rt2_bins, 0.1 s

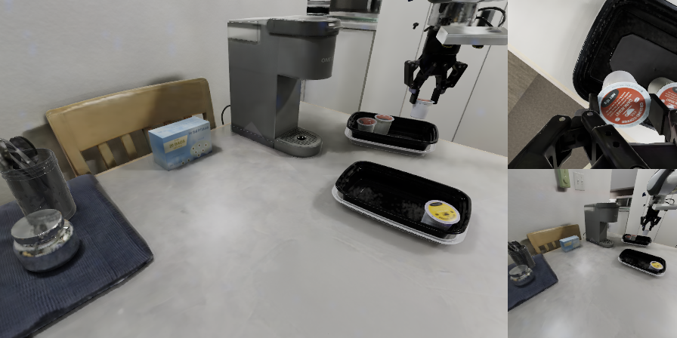R 527 -420 117, 0 0 -100, 78 63 0, 49. Camera 396 412 357, 55 -65 -53, -76 -65 0

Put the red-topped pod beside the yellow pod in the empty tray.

0 128 128 120 128 128 128 228
